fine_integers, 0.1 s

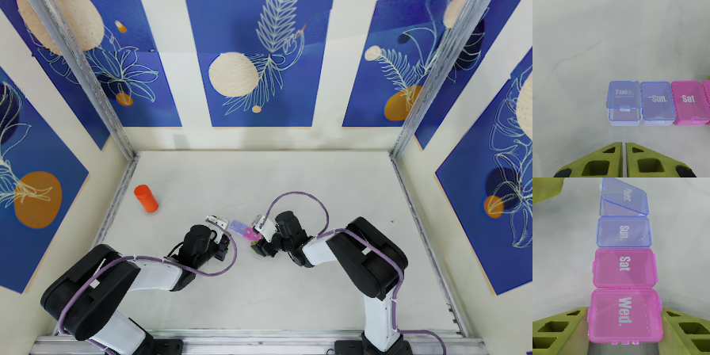R 338 12 16, 39 71 -59, 87 -49 -1, 40. L 337 116 49, 74 -38 -55, -46 -89 0, 0. Camera -73 -30 860, 63 1 -78, 0 -100 -1
33761,1206,1624,-21118,-12370,-10674,3951,33690,11631,4926,25174,-6057,13463,0

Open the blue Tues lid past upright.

33765,1202,1626,-21117,-12369,-10677,3506,34315,11297,2703,25096,-6082,13658,0
